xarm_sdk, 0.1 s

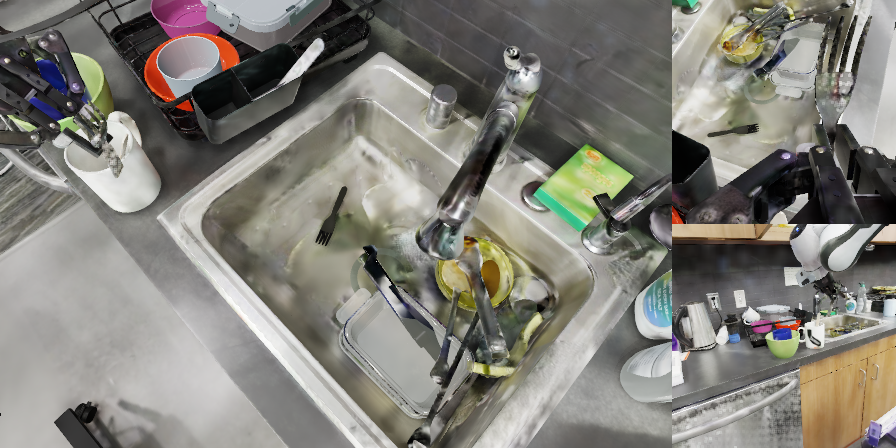R 462 2 218, 25 -71 -66, -97 -24 -11, 13. Camera 417 -356 560, 34 30 -89, 65 -76 0
arm.set_servo_cartesian([461.5, 1.5, 217.5, -170.6, -47.7, -83.2])
arm.set_gripper_position(125)

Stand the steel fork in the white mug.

arm.set_servo_cartesian([461.1, 30.6, 231.1, -175.9, -52.8, -72.6])
arm.set_gripper_position(1)
